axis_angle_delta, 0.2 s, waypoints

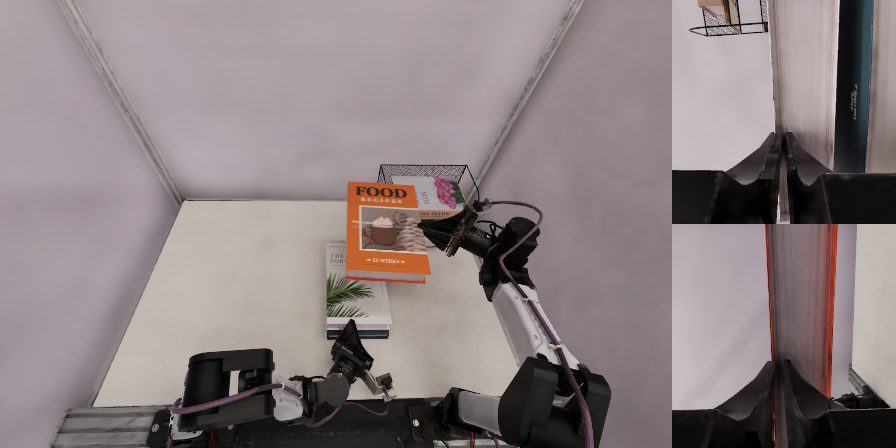R 352 -229 331, 61 79 0, 0 0 -100, 7. L 203 -73 96, 83 -54 -12, -10 7 -99, 6. Camera -68 1 836, 64 -4 -77, -2 -100 3

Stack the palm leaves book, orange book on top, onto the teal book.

right position: 0.0 0.0 0.1; rotation: -0.51 0.21 -0.84 0.2; gripper: 0.2
left position: -0.3 0.0 -1.3; rotation: 0.76 0.64 -0.07 1.5; gripper: 0.1
